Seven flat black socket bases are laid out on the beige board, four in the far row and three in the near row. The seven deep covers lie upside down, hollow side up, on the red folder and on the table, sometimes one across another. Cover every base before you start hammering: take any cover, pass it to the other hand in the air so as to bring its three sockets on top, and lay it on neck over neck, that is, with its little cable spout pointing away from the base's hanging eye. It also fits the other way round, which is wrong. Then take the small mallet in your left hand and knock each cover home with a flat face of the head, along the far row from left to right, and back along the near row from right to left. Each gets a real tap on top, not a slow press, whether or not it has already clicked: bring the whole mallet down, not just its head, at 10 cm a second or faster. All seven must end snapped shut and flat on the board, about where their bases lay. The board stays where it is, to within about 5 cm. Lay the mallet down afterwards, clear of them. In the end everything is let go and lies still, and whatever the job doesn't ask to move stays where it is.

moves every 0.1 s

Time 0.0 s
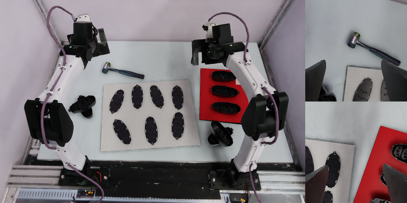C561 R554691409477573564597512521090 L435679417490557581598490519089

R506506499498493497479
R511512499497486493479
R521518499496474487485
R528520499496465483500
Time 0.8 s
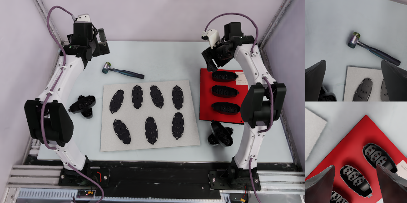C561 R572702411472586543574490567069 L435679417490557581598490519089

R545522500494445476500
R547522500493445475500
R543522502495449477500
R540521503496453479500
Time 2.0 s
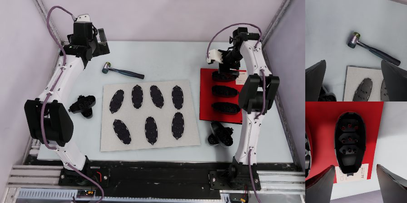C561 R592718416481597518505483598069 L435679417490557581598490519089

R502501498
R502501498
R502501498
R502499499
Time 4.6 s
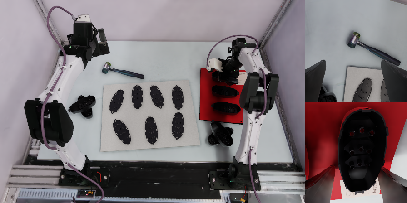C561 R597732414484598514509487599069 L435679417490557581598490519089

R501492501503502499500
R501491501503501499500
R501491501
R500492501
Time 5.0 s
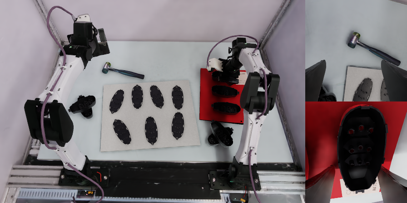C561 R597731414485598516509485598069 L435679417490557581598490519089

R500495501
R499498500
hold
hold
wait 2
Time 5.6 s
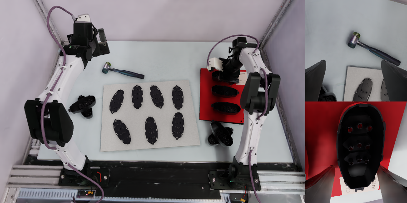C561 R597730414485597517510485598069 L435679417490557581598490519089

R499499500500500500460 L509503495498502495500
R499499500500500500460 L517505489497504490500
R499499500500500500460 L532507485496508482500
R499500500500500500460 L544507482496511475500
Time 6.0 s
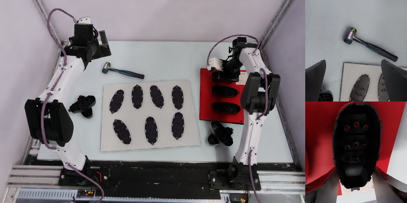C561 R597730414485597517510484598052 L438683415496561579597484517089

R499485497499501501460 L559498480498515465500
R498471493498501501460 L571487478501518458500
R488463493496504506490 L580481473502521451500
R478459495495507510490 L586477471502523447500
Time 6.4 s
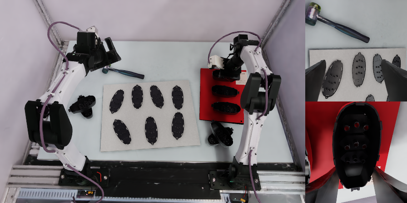C561 R597724414485597517512485598052 L455690408528563572588453508089

R466450507503515518490 L588477469502524445500
R455449515508521524490 L588477469501525444500
R446472515507528532490 L587481468500525444500
R441485517508534536490 L584481468500525444500
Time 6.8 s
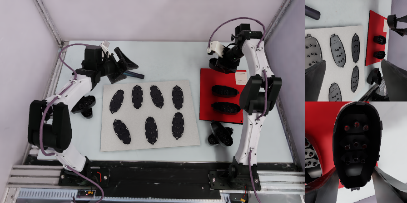C561 R587712416472592527535483592052 L478694398566544560556417500089

R440491517508536540490 L578479467501524447500
R440494518507537541490 L571482467500524450500
R437489518505534543490 L558483469500520458500
R435484515503532545490 L548481473501517464500
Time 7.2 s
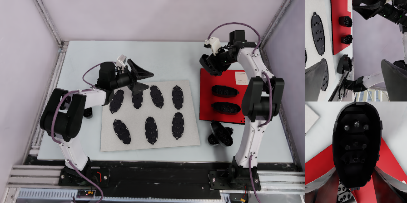C561 R572715415457580541569500573052 L499700390588516545517402502089

R432476508499526548490 L534483478502513474500
R431470502497521550490 L523486483502510483500
R431464497495517552490 L512484488503506490500
R432462493494514553490 L506485492504504493500
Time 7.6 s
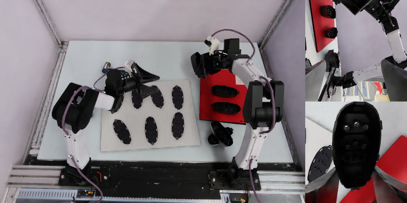C561 R554713411439562549578536551052 L506699386592503539502400503089

R435462488492510550490 L504489493503504496500
R439462485492507548490 L503493494502503497500
R446463478489502543490 L503496494501503498500
R452464470487498540490 L503496494501503498500
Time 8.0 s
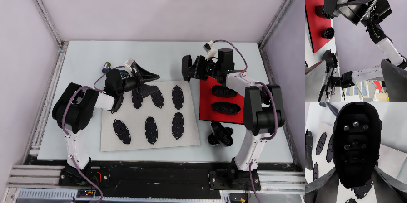C561 R537709403423540550560572534052 L507697386593500538500400501089

R457460462484493538490 L503498495500503499500
R460457455482489537490 L502499496
R462455449480486537490 L501501498
R463455445480485537490
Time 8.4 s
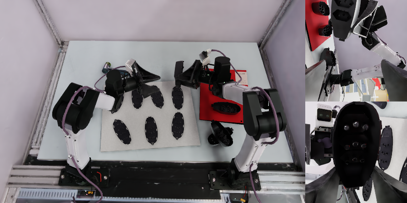C561 R526701389411522539530594517052 L507696385593499536499400501089

R468468450480486532490
R472481456481488527490
R481486470488491519490
R487492480493494513490
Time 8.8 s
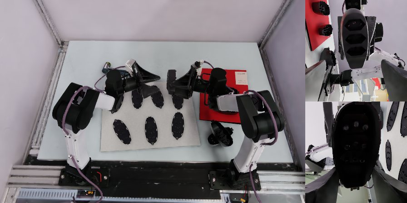C561 R518695376404505528505600499052 L507696385593499536499400501089

R492498490497496507490
R496502496500497504490
R497505498501497502490
R498507499502498501490
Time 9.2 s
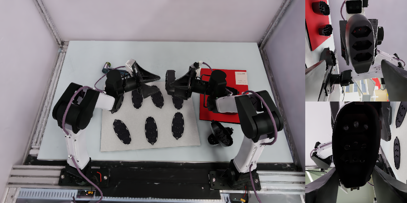C561 R517692374404501527501600498052 L507696385593499536499400501089

R498508499
R498508500
R494505504502500500490
R490501508504501501490
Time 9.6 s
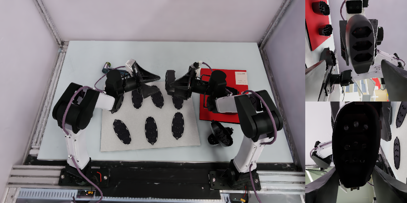C561 R516693373403501526500600499052 L507696385593499536499400501089

R483501509504502501490
R477502510504502501490
R474502510504502501490
R473503510504502501490
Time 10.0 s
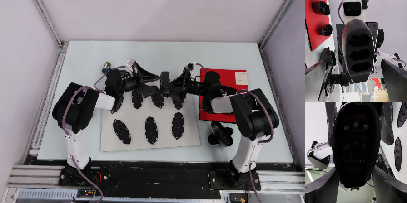C561 R510694373403501524500600499052 L507696385593499536499400501089

R478505507502501501490
R483506504502501500490
R490504506
R494501508503502501490
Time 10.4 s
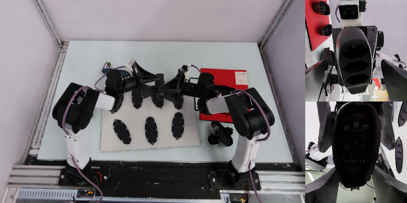C561 R506695371403501523501600497052 L507696385593499536499400501089

R497501509503502501490
R497501509503502501490
R497501509503502501490
R497501509503502500490
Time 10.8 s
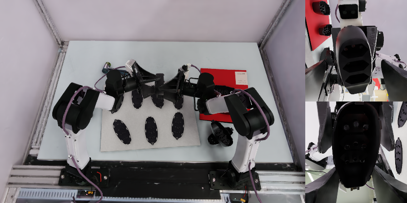C561 R506696372403501524501600498052 L507696384593499536499400501089

R498500508
R498498505
R499498503
hold
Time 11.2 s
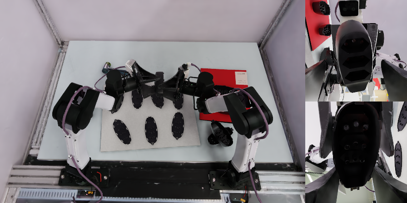C561 R505696374403501525500600499052 L507696384593499536499400501089

hold
hold
hold
L500496502501500504500
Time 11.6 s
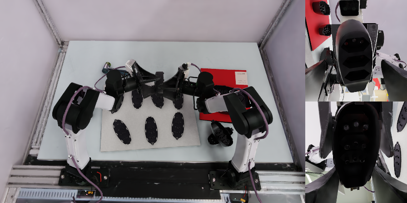C561 R505696374403501525501600500052 L507697384593500536499400502089

L500492503501501508500
L500494502499502512500
L500489500499502514500
L500485499501502511500
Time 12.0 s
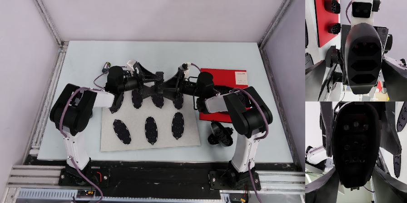C561 R505696374403501525501600500052 L507699385593512534510401508089

L500487498501502508500
L500491499502502505500
L500492499502501503500
L500487500505501501500
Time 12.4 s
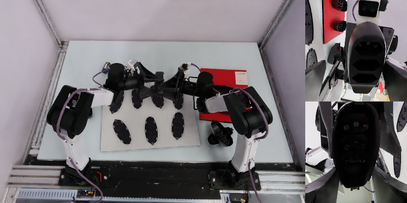C561 R505696374403501525501600500052 L507701384593519533516402512089

L500483501506501500500
L500482501506501499500
L500483500506501499500
L500484500505501499500
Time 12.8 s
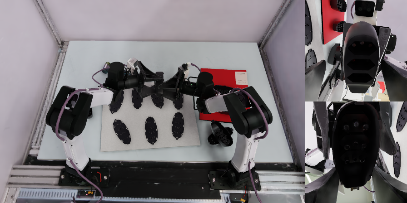C561 R505696374403501525501600500052 L507698385593518533516402509089

L500490500504501499500
L500496500
L500502499
L500503499
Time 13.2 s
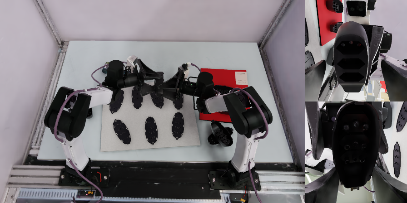C561 R505696374403501525501600500052 L507696385593517533516401505089

L500503499
L500503499
L500503499
L500503499
L500503500
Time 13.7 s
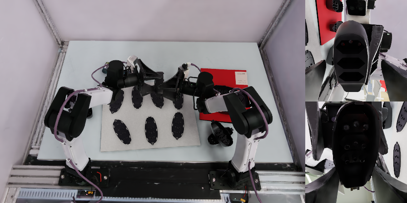C561 R505696374403501525501600500052 L507696385593517533516401505089

L500503500
L500503500
L500503500
L500504500
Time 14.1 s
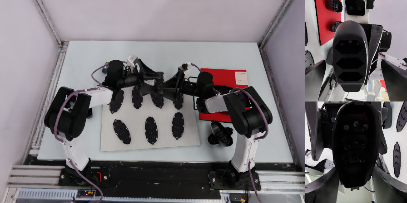C561 R505696374403501525501600500052 L507695385593516533515401505089

L500504500
L500504500
L500504500498500500460
L500504500498500500460
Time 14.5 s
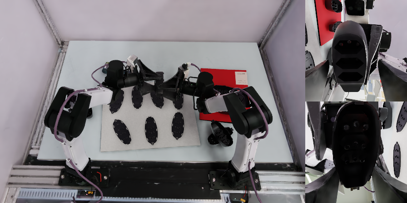C561 R505696374403501525501600500052 L507696385593516533516401505066

L500504499498500500460
L500501499499500500460
L500501499499500500460
L500501499499500500460
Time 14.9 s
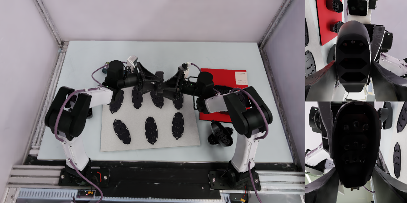C561 R505696374403501525501600500052 L507696385593516533516401505053

hold
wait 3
R500500499500499500518
R500500499500500500518
R500500499500500500517
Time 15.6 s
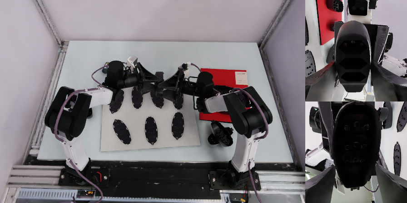C561 R505696374403501525501600500068 L507696385593517533516401506053

hold
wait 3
R512502495501498499500 L491506499498500501490
R524505490502496498500 L481513497496500503490
R537510492505492494500 L476513500497499508490
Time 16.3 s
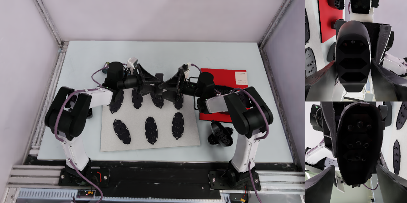C561 R507697373403502523502600500069 L506699383593519531517402509053

R547514495508489490500 L472509504499499513490
R550516497511485486500 L468512507501498525490
R548517494512483485500 L466513506503498536490
R541517493512482485500 L467517504504500547490
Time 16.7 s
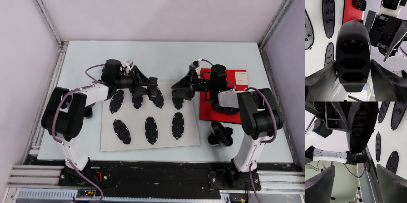C561 R522700375402512516514598511069 L499705385587539531537408513053

R536521490509482486500 L466527499503502555490
R532520487508483486500 L462530499501502559490
R532517486508483486500 L457529498501501560490
R538516487510480483500 L454528500500500560490
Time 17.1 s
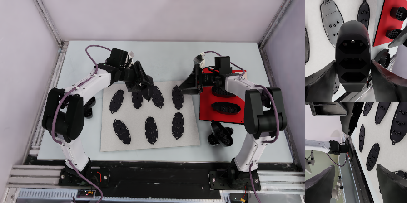C561 R530701377403525508526593527069 L492708388560572535575435507053

R544517487512478481500 L450528503500499560490
R555517490517473476500 L453526506500498557490
R566517493522468471500 L458522508502498553490
R577519498527464467500 L467521509503498542490
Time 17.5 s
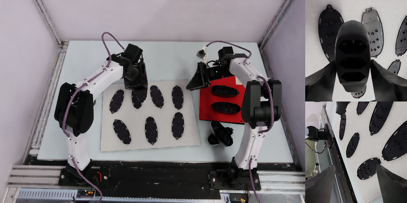C561 R541703382409542500537579549069 L485716391521591536597476506053

R586521502529461463500 L475521510504499532490
R589522503530461461500 L480524506503499521490
R587523503528462461500 L485527504502499513490
R579521502526465463500 L487517503502500509490
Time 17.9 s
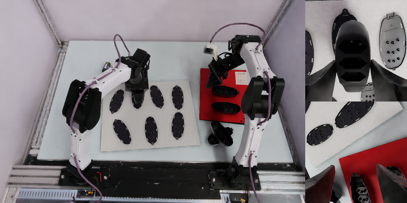C561 R564707389433574497540539583069 L481723391505593537600493505053

R574518510527468464500 L489510501501500507490
R568519513526472468500 L491504502501500506490
R564516516525475471500 L492501502501500505490
R550516510520481478500 L492501502501500505490
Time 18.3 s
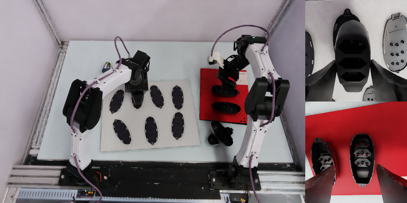C561 R583713393458591502523508597069 L481725391504593537600494505053

R537516508515486484500 L492500502501500505490
R522517501507492491500 L492501502501500505490
R512516496500496496500 L493501501501500505490
R507510495 L494501501500500504490
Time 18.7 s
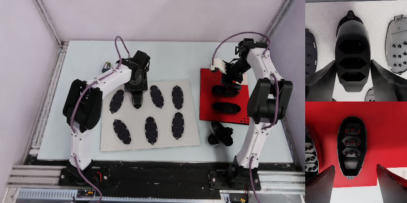C561 R588717394468594507514497599069 L480725392501593538600496505053

R505506494 L496501500
R504506493497501501500 L498500499
R504506492497501501500 L499499499
R503506492497501501500 L500497499
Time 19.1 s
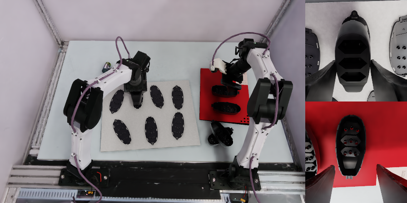C561 R589717394468594507514498599069 L479726392499593537600499505053

R503505493497501501500 L501497500
R501502496 L501497501
R499500497 L502497501
R498500498 L502497502
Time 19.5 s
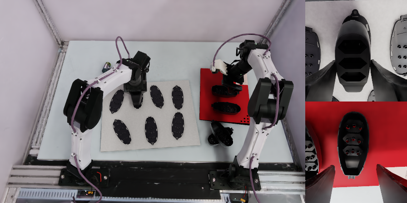C561 R590718393468594506515499599069 L478726391499593537600499505053

R499500498 L502497501
R498500498 L501498501
R498500498
R499500498
R499500498
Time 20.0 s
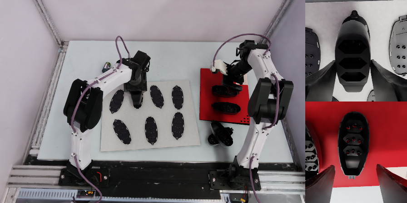C561 R590718393468594506515499599069 L479725392499593537600499505053

R499500498
hold
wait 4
R502502500500503499500 L502498501
R506504500499506498500 L503496502499499500490
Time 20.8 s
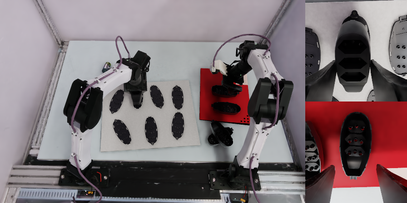C561 R590719392467594504515501599069 L479725392499593537600499505053

R509508500499507497500 L504502503500499500490
R513510503501508496500 L504511504
R513519504501507496500 L502521499
R513526505501505496500 L500526497
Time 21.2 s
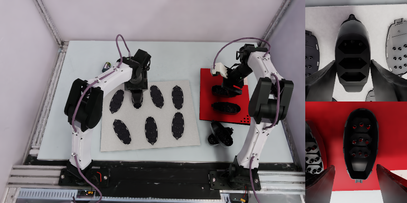C561 R591723390467594503519504598069 L480725393500592538600498505053

R511526507501504496500 L500527497
R509527508501502496500 L500527497
R508520507502502496500 L500524498499500501490
R508514505502502496500 L500523497498500502490
